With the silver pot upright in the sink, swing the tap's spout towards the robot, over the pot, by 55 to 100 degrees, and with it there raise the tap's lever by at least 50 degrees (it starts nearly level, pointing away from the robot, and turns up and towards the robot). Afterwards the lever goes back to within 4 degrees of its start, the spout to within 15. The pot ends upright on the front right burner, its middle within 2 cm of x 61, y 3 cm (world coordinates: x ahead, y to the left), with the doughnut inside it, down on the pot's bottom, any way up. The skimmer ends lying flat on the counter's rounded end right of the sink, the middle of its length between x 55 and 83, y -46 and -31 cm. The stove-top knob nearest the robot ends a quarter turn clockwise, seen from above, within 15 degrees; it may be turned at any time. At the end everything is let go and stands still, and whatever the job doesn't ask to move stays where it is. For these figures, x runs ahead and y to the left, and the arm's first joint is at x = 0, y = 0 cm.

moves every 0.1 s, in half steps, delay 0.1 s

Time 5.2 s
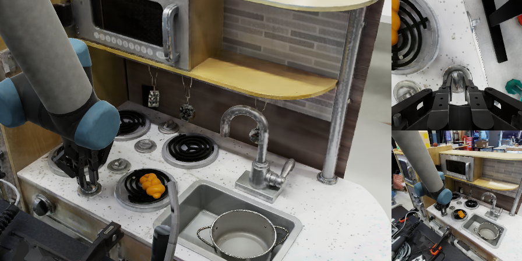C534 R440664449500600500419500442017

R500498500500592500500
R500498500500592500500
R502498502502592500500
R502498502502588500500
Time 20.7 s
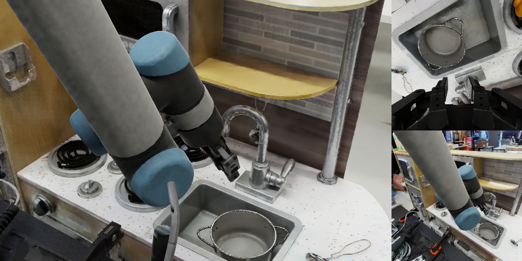C534 R508636430543586526450500586031

R456482588518502466500
R485484583518504470500
R499486578515504472500
R516488572515506474500
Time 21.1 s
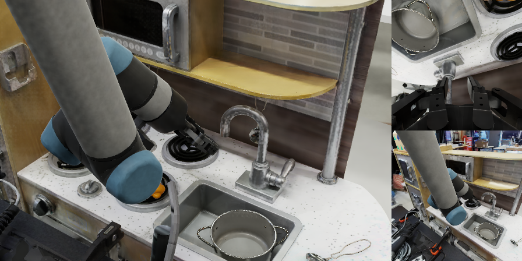C534 R504634445560573533451500587031

R518488569513506475500
R516490550510504483500
R512492536507502489500
R504496517505500494500
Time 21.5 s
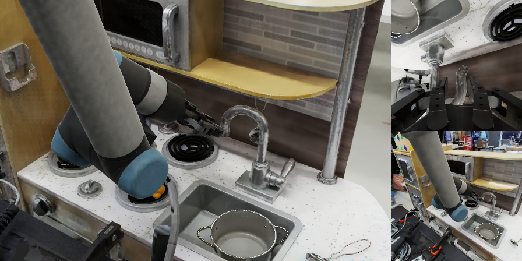C534 R506632454568564536453500589031

R501498508
hold
hold
hold
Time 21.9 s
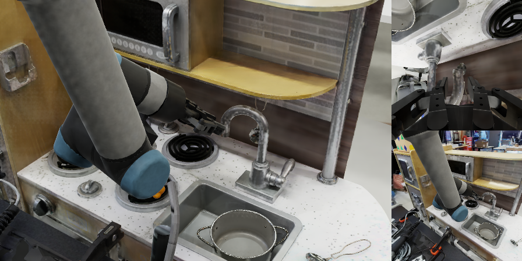C534 R507632456570562537454500589031

hold
R506504505
R513512508
R523520513
R527524513
R531526514
R531526514
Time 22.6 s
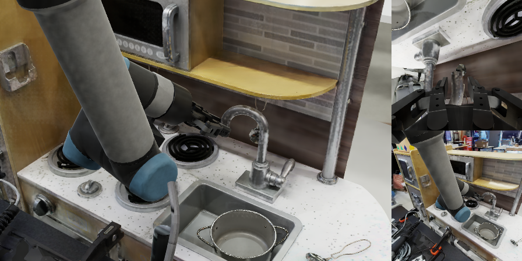C534 R511636458570562537453500588031

R522518499498500502500
R516510486
R505504474495496506500
R501498476495492507500
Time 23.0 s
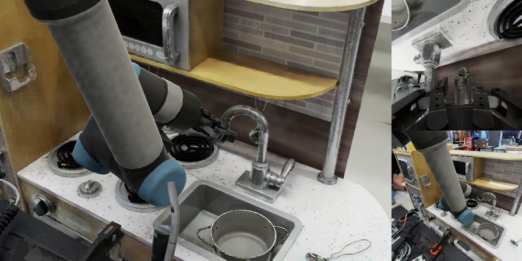C534 R514639458569563536453500588031

R495496473495490509500
R497494473495490507500
R499494472495490507500
R499492470495488507500
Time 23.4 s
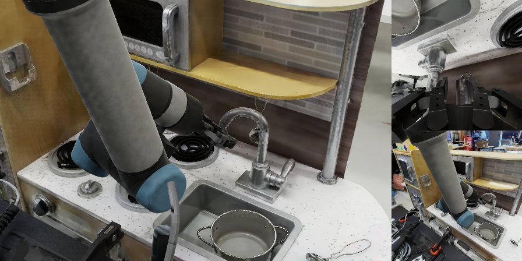C534 R512640453562568539447500585031

R502492462495486509500
R505492456493484511500
R513492453493484509500
R518490452493482507500
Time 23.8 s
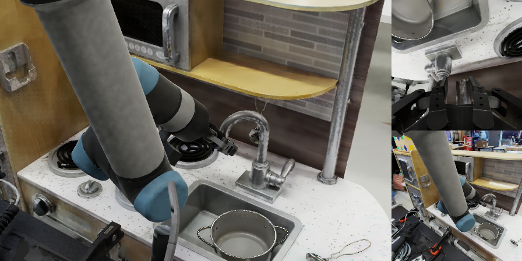C534 R513639445554574541439500579031

R526492453495482506500
R529490455495482506500
R537492458495486506500
R543490459496488504500
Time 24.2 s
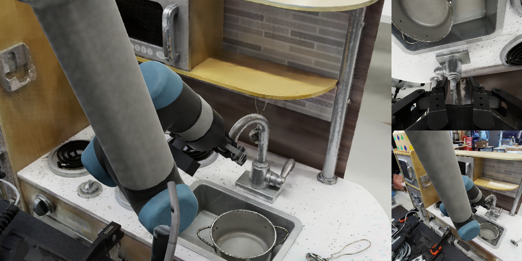C534 R516639438547577544432500573031

R540492468498494502500
R533492478
R519492490
R511494493
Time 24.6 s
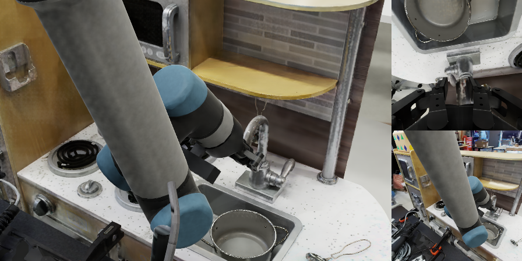C534 R522639433544578545429500570031

R504494498
R504494498
R504494498
R504494498
R502494500
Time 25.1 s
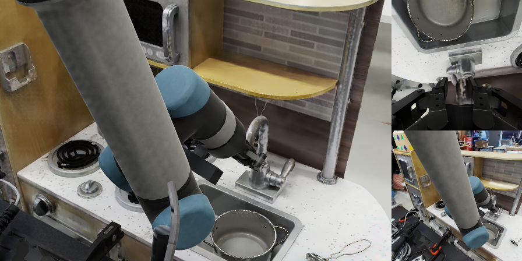C534 R523639433544578545429500570031

R502496500
hold
hold
hold
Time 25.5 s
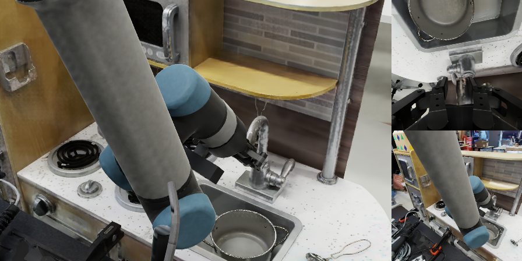C534 R523638433544578545429500570031

hold
R489496491
R476494481
R460488465
R450486458
R479490455500480500500
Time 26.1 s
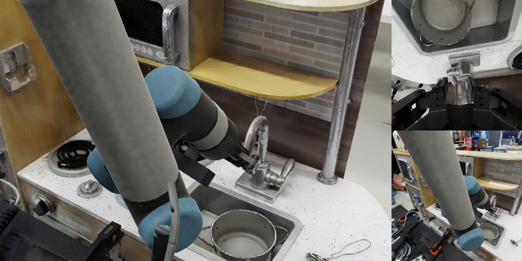C534 R517637428544578545429500570031

R513500459500462500500
R556508464498440500500
R572512470498436500500
R585514479500434504500
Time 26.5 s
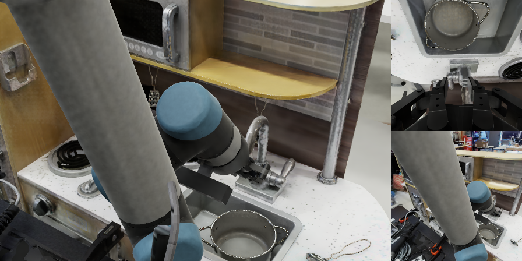C534 R523637421528579555411500545031

R582518485501440510500
R572524508503456525500
R563530527504470535500
R547532550505490545500
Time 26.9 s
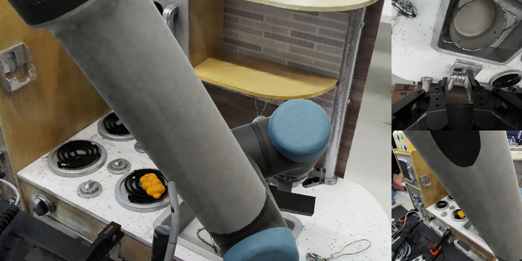C534 R536640420504579561402491518031

R540532557505498549500
R531532564502506553500
R531534566502506553500
R529534568502506553500
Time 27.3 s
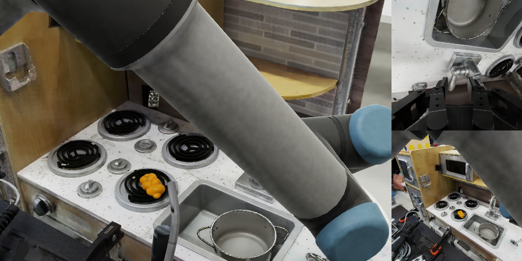C534 R544644432477574563411458517031

R529534568502506553500
R527530561503506549500
R524530555501506544500
R514524540502504532500
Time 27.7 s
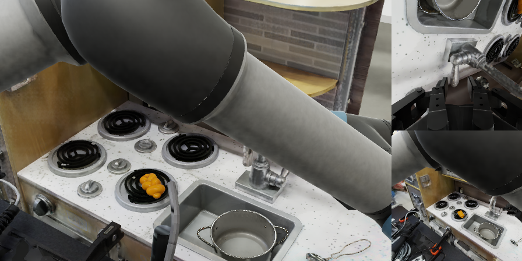C534 R550648443458563566428433519031

R507520529501504522500
R499514512501502510500
R497512506
R496510502
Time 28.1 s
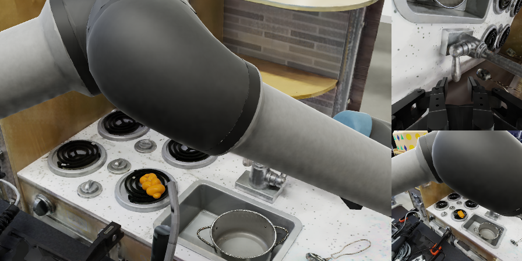C534 R552650446454558567435426520031

R496512502
R496512502
R496508502
R498504502
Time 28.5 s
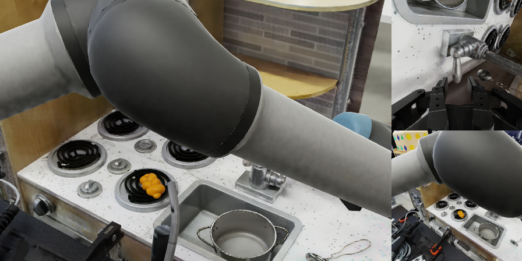C534 R551651446454558567436426520031

hold
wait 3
R493508507
R488514517
R481524526
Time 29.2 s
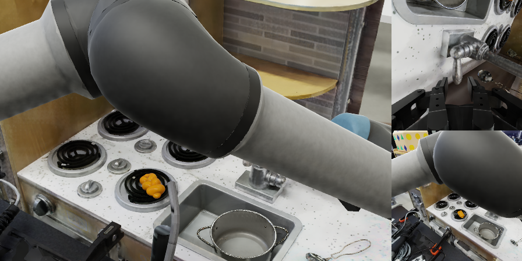C534 R551652447453558567436426520031

R478528532
R474530533
R474530533
R479514522502500498500
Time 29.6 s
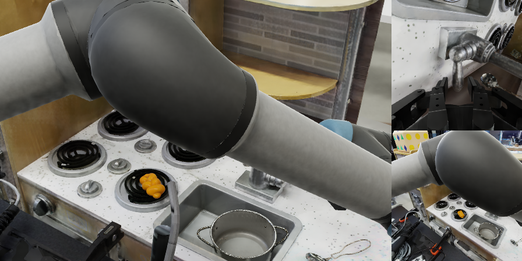C534 R547657453454558567436426520031

R483498512504500496500
R488484501511500493500
R494478497517500492500
R499476494519498490500
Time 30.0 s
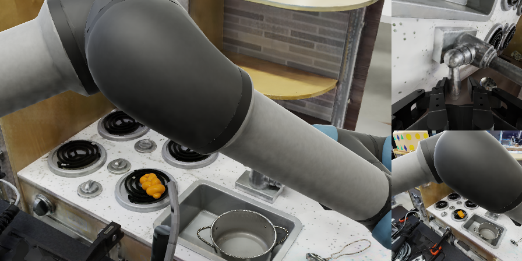C534 R544657455455556570433427516031

R499474490519498488500
R499472488517500488500
R499472488519500488500
R499474488519500488500
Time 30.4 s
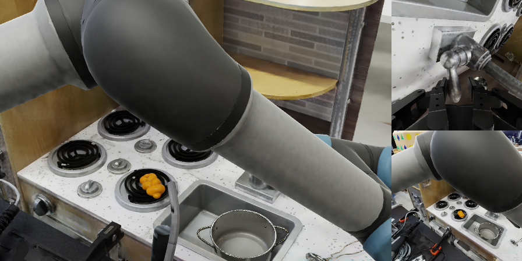C534 R543654453458551575429430507031

R498474486519500488500
R498476484519502488500
R498476484519500488500
R500480486517500488500
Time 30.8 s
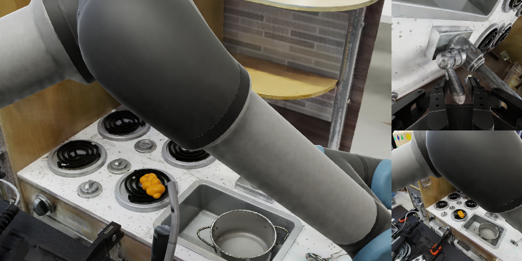C534 R541652451461544581424435499031

R500480486515500490500
R501484490509500495500
R505486494
R506490499
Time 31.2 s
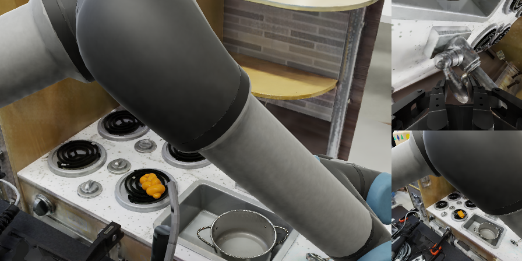C534 R541650449462540583422438495031

R506490499
R504492498
R504492498
R502494498
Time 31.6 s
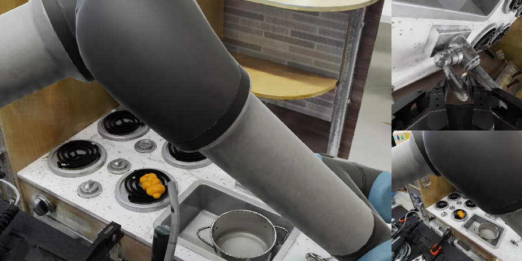C534 R541650449462540583422438495031

R502496498
hold
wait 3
R506502505496502502500
R509506507491502505500
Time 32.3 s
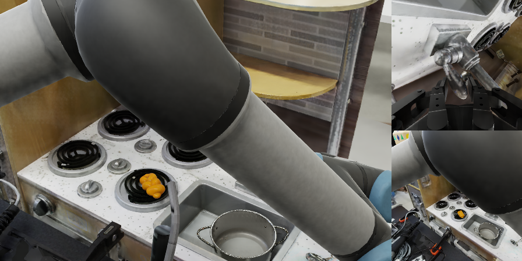C534 R541649449463540583422438495031

R513512512485500508500
R513520514483500510500
R511526513481500510500
R509528513483500510500
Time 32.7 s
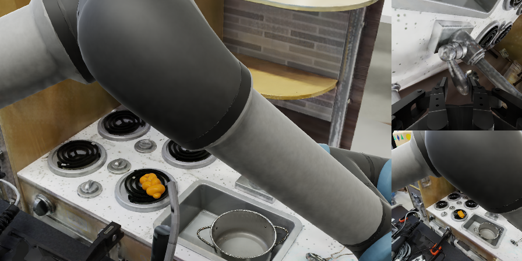C534 R545650451461546580425434502032

R505530511483500512500
R503530512481500512500
R501530510481500512500
R499528510481500512500
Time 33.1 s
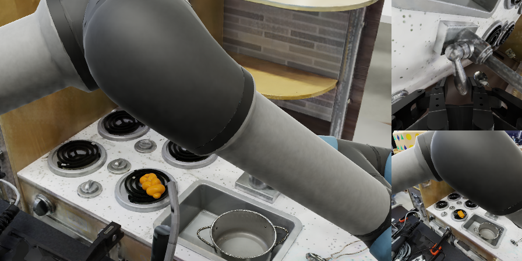C534 R546653453459552575429430509032

R497526508485500510500
R495526507485500510500
R495524506489500509500
R496522504489500507500
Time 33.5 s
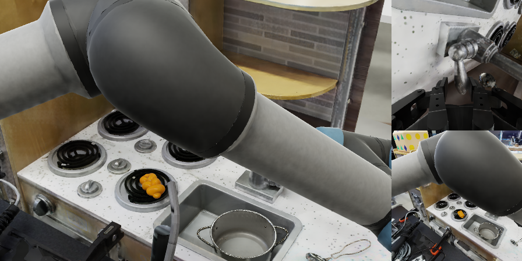C534 R547656454456556570433428515032

R494520503491500505500
R494518503493498505500
R494516503495500506500
R494516501
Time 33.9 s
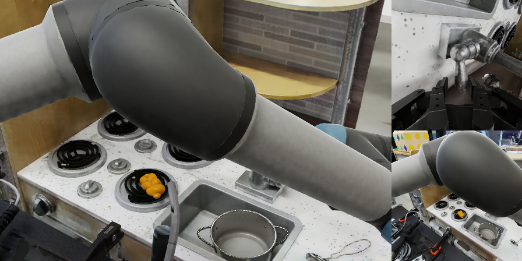C534 R547657454454558567435426519032

R492514501
R492512501
R494512501
R494510501
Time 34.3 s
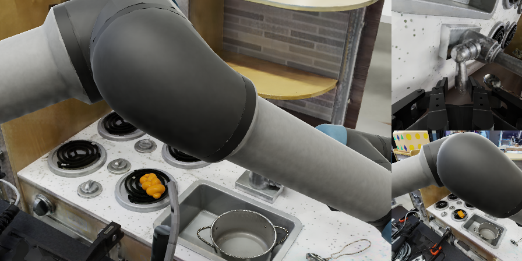C534 R547658454454558567435426519032

R496508502
R496506502
R500502500
hold
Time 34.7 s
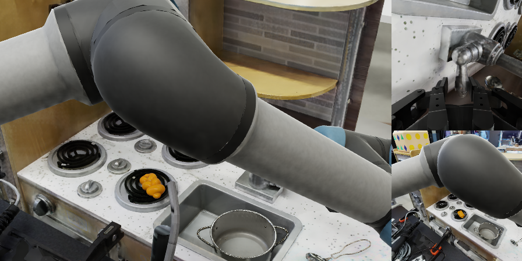C534 R546659454453558567436426520032

hold
R503492492
R506482485498500500500
R516464466498498498500
R528450451498498496500
R512448431499496474500
R491452422499494456500
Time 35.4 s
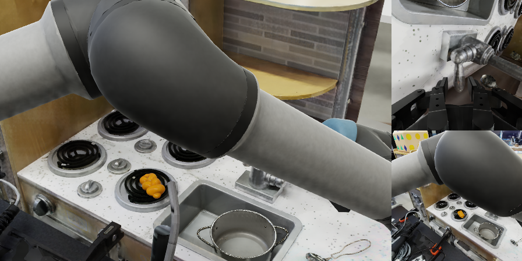C534 R549653447455560566433429520032

R467456416497492439500
R469454416497492437500
R465456416497492435500
R467458416499492436500
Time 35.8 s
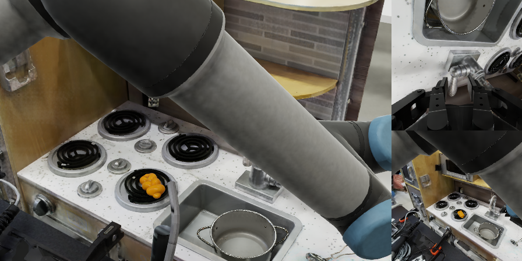C534 R542647432478575562410460516032

R460458425497498437500
R453456432497506441500
R438460461495530457500
R430466482497548470500
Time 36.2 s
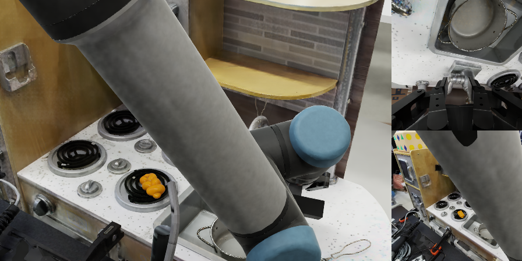C534 R533641420508579560402494520032

R422472511500564486500
R423474521501564494500
R433478527502560500500
R443480522502550498500
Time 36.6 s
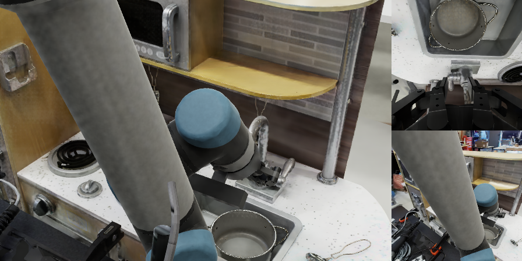C534 R519638423535578551418500557032

R462486516500534498500
R475488511500522498500
R489490505500510498500
R496490502
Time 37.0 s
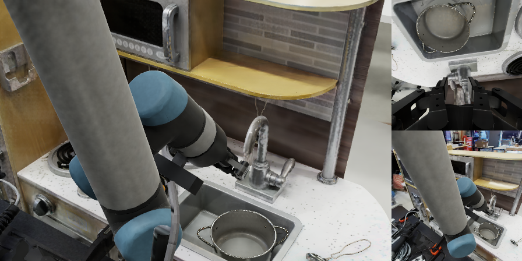C534 R514637425543578545428500569032

R502492500
R502494500
R502494500
R502494500
R502494500
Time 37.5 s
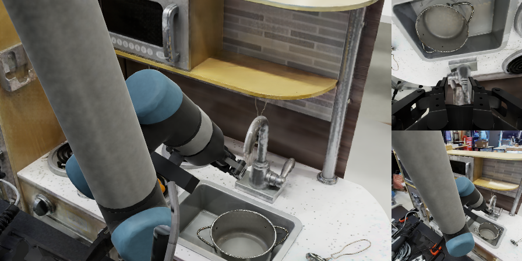C534 R513636425544578544429500570032

hold
hold
hold
hold
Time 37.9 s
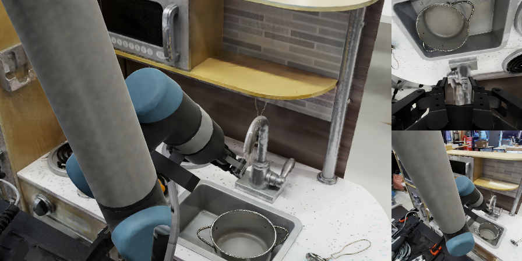C534 R514636425544578545429501570032

R507502509
R516506518
R525508527
R529512529
R530514534
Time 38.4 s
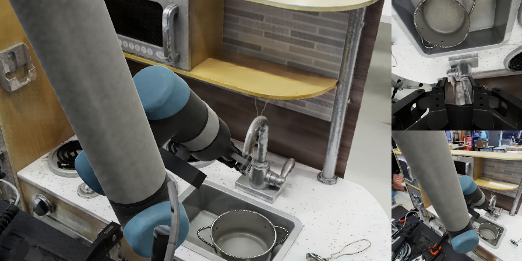C534 R518636429545577545429501570032

R530516534
R513514532
R495512530
R472510533
